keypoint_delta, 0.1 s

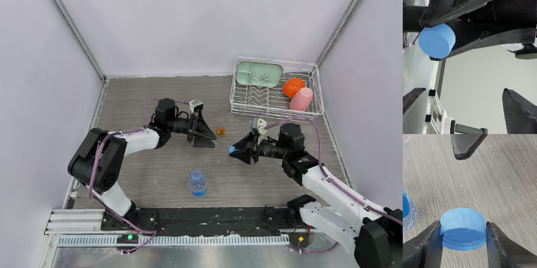R 100 676 324, -94 20 26, 29 14 95, 31. L 24 648 354, 99 8 -14, 8 -100 -1, 54. Camera 852, -2 87 50, 100 2 0

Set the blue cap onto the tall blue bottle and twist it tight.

R503487505499472499487462481 L508502498495491492503483491
